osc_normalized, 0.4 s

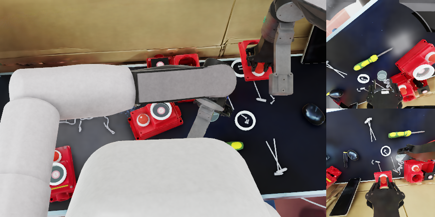R 463 -250 124, -1 0 -100, 12 99 0, 21. L 395 -135 45, 23 -13 -97, 50 87 0, 55. Camera 8 20 991, 39 -3 -92, -7 -100 0

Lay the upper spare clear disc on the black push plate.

[0.000, 0.000, 0.000, 0.000, 0.000, 0.000, 0.80, -0.001, -0.007, -0.140, 0.002, -0.002, -0.031, -0.53]
